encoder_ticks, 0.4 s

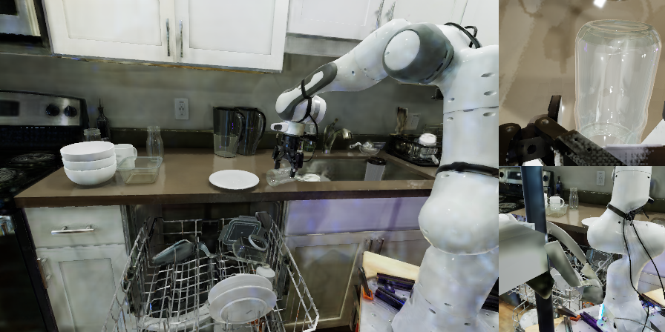R joints -39 16 0 -109 9 122 -105, 488 -357 39, 5 13 -99, -88 47 1, 85. Camera 224 551 390, 40 -86 -33, -90 -44 6
1601,2228,2053,805,2152,3440,855,85

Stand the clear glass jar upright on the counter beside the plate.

1717,2207,2028,758,1882,3488,1116,85
